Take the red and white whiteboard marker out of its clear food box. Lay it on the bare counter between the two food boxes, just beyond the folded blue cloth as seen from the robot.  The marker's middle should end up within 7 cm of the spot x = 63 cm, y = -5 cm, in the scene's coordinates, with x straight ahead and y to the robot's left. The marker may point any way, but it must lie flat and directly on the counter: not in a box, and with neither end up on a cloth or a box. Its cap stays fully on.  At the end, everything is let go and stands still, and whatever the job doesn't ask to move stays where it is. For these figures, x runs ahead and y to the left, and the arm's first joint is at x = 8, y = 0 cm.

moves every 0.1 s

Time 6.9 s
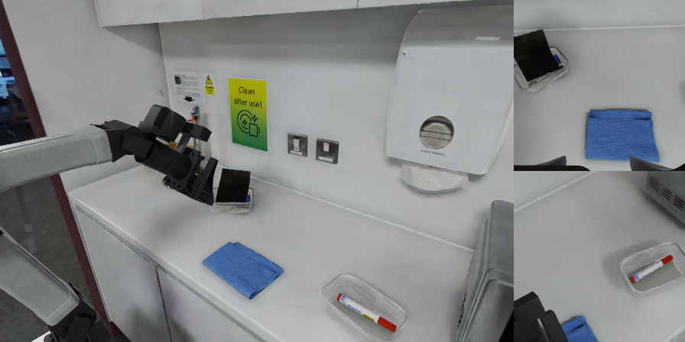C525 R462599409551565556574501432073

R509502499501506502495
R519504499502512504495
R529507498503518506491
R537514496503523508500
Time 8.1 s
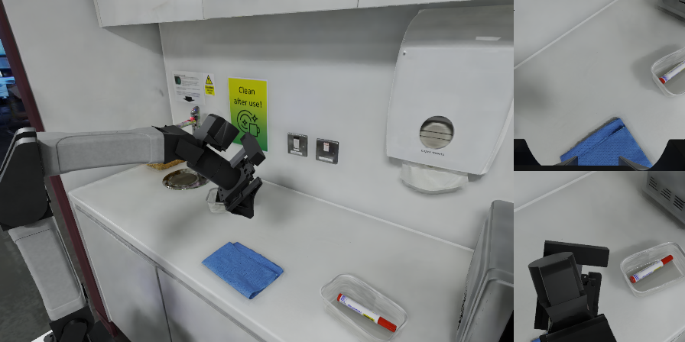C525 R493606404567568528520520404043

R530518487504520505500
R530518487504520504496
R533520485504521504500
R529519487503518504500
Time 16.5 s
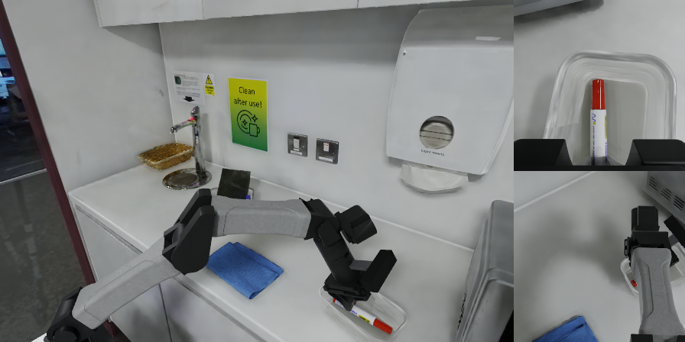C525 R548651372547585477433518428015

R500435501502500490490
R498429513502500488490
R490431523502499490490
R484446532501499493490
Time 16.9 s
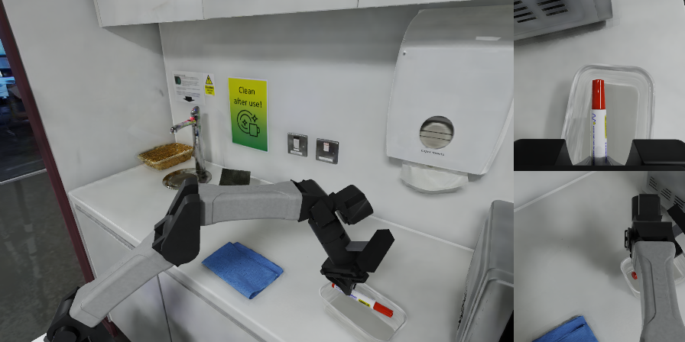C525 R546638373551583477433522429015

R481459544501497495490
R480467548501497496490
R487470534502499495490
R490468530502500493490
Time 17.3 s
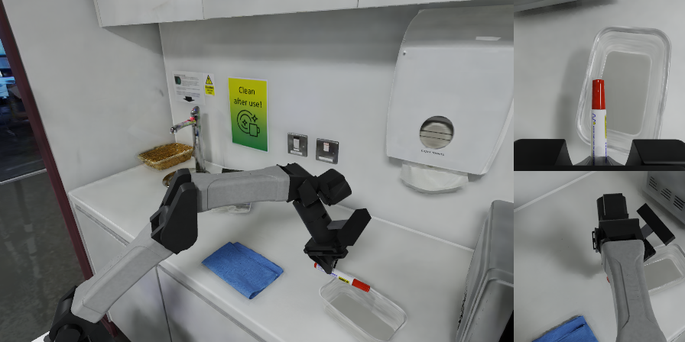C525 R539637387550584479437519425015

R488468531502500493490
R482469534502500495490
R485470528502499495490
R483473533502499495490
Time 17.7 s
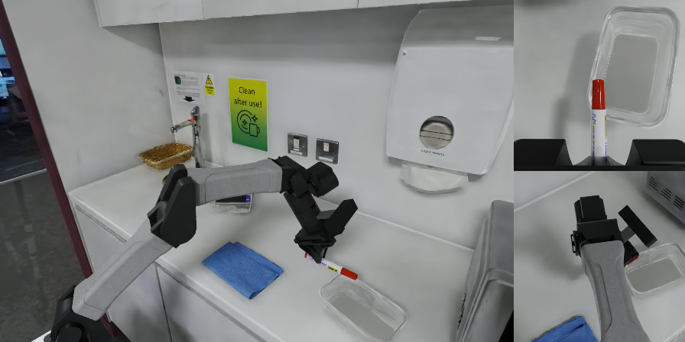C525 R534637396549584479438518424015

R482474533502499495490
R478476535501499496490
R484476528502499495490
R483478530502499495490
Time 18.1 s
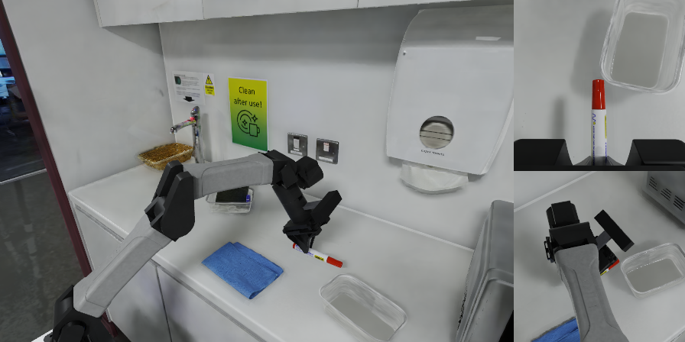C525 R528637406549585480440516422015

R480481530502499496490
R477483532501499496490
R480483526501499497490
R479485528501499497490
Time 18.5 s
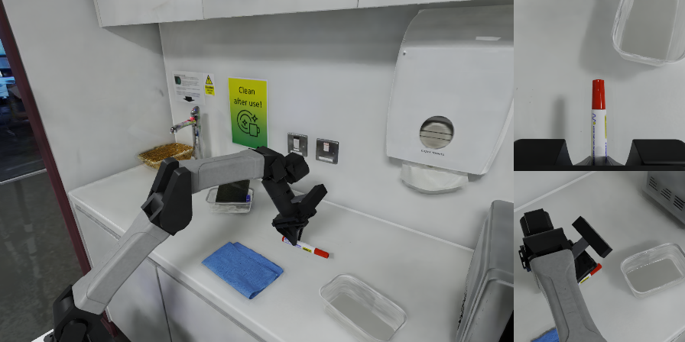C525 R521638415549585480442515420015

R479488528501500497490
R478491530501500496490
R474496535501499497490
R471503535
